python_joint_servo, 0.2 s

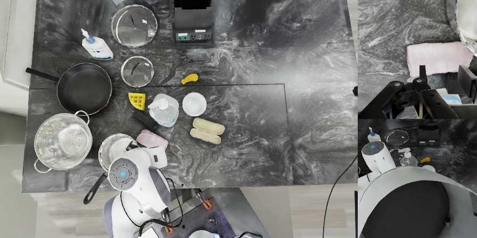R joints 4 -5 -6 -141 -6 140 64, 488 -23 164, 7 -4 -100, 89 45 5, 40. Camera 453 -150 957, 12 -7 -99, -52 -85 0
arm.servo_j([0.073, -0.095, -0.106, -2.461, -0.098, 2.442, 1.125])
arm.gripper.move(0.040)

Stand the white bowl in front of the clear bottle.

arm.servo_j([0.037, -0.138, -0.158, -2.522, -0.084, 2.491, 1.023])
